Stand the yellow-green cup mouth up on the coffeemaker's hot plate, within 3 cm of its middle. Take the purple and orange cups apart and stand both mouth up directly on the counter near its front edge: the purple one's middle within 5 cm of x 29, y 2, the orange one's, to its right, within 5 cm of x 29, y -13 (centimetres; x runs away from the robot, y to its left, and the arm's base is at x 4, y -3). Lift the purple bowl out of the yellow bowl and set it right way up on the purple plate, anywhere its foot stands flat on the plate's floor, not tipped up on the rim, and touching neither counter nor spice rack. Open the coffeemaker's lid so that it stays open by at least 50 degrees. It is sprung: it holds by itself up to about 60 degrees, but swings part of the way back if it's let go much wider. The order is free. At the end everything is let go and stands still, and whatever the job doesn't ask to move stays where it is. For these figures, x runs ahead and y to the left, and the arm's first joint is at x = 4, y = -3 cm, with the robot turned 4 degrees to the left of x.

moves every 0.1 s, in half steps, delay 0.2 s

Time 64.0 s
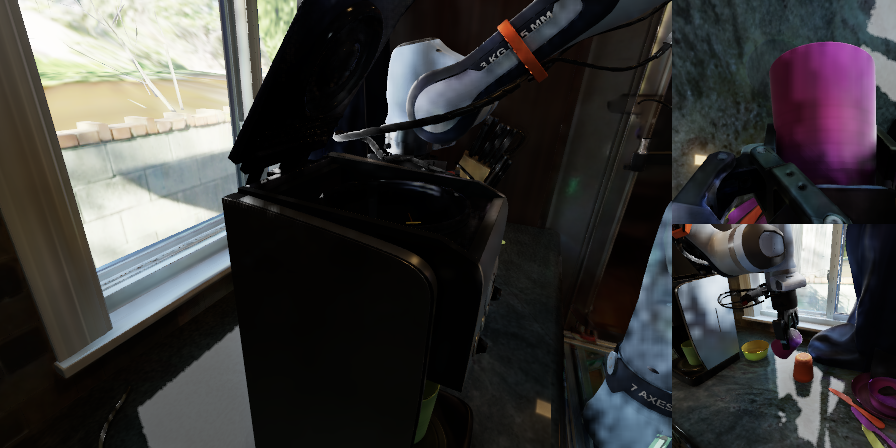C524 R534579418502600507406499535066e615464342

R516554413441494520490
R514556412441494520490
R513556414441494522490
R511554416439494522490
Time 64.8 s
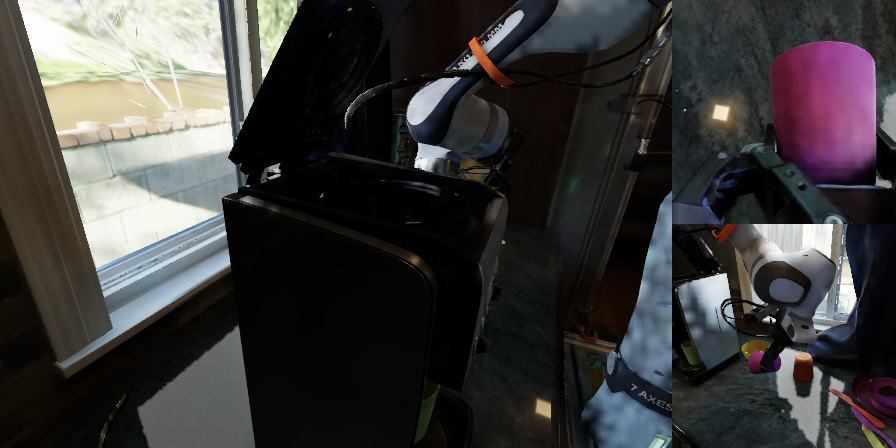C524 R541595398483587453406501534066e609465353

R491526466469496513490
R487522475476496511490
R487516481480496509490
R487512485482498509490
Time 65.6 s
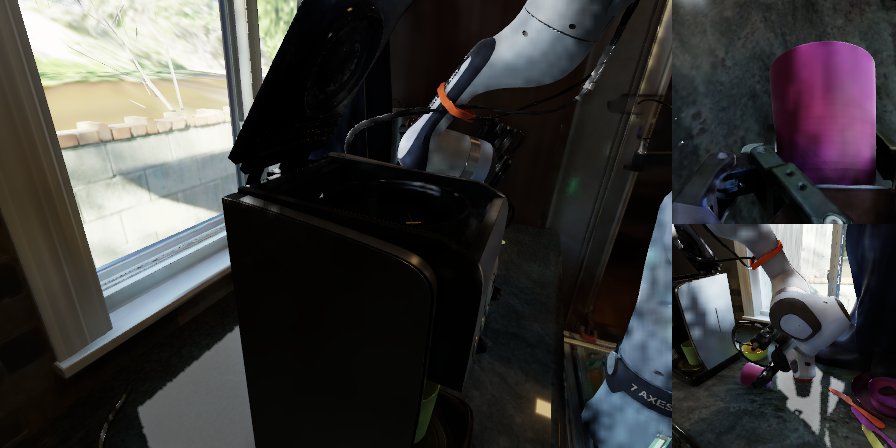C524 R543606390479572434405502532066e595468364

R490502494490500508490
R492502494492500508490
R492500494494500506490
R492500494494500506490
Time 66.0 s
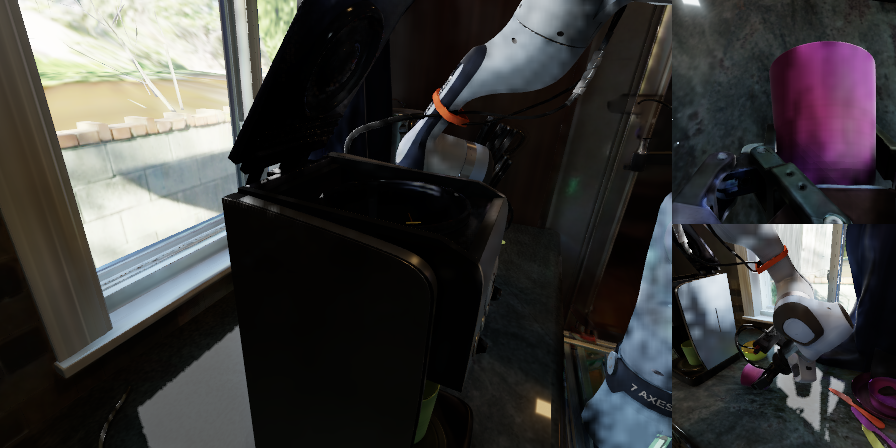C524 R542607390478569431405501532066e592470366

R492500492496500504490
R492500492496500504490
R494500494
R494498494
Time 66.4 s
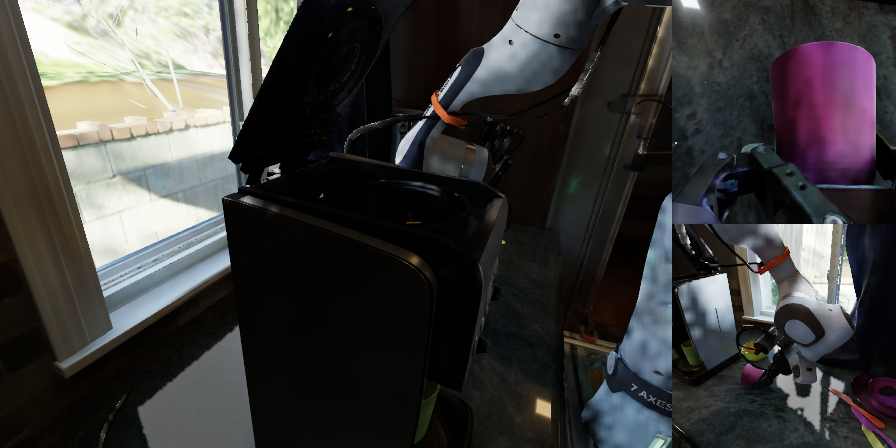C524 R542608390477568431405501532066e591470366

R496498494
R496498496
R498498496
hold
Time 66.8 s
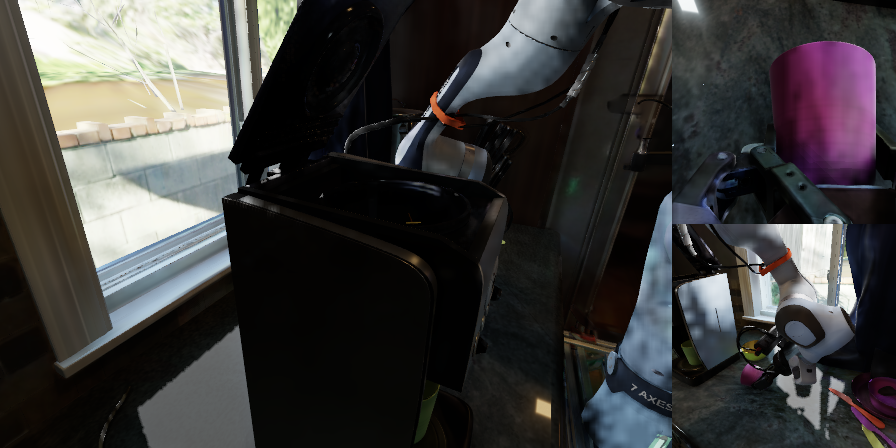C524 R542608389476567430405500532066e591470367

hold
hold
hold
R502498500500500500522
R502498500500500500522
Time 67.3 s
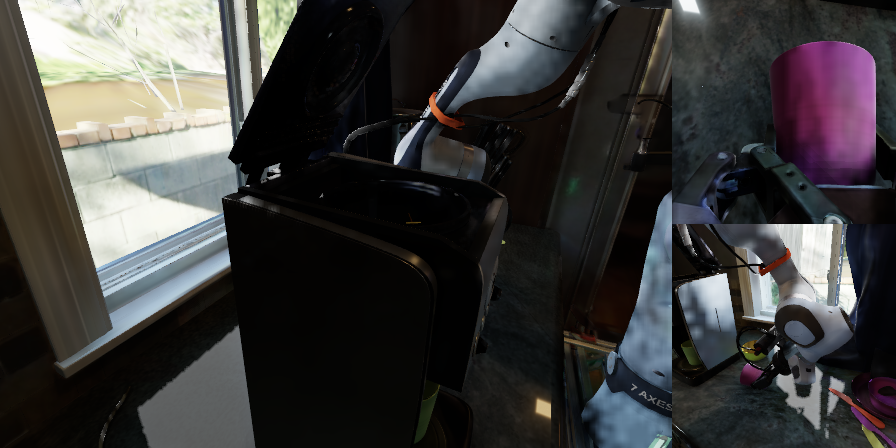C524 R541608389477567430405500532066e590470367

R502498502500500500522
R502498500500500500516
R500498500506500498506
R500498498512500496500
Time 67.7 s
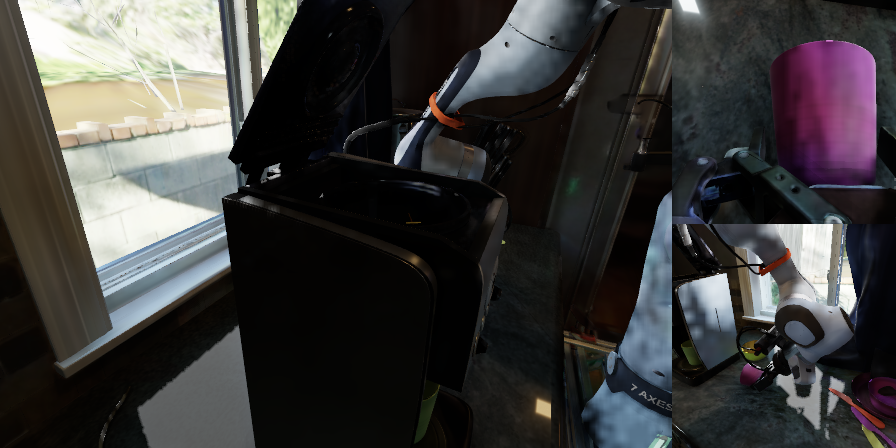C524 R541608389476567430405500532089e591470366

R500498498526500491500
R500498494541500486500
R501494486551502482500
R499486480555502482500
